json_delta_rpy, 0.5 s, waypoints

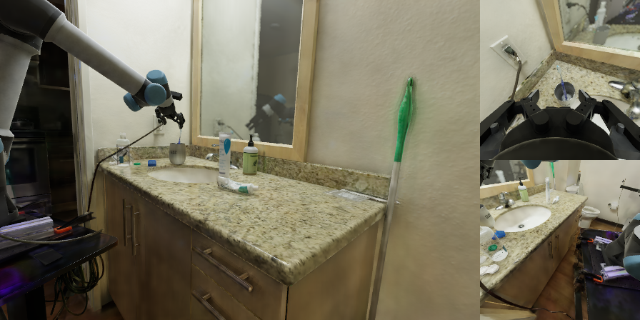R 712 -50 207, 68 26 -68, 16 -97 -20, 85. Camera -273 -846 222, 91 39 -15, 40 -92 4

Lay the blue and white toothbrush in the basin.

{"arm": {"position": {"x": 42.1, "y": 1.3, "z": -40.2}, "rotation": {"roll": -6.3, "pitch": -12.9, "yaw": 11.3}}}
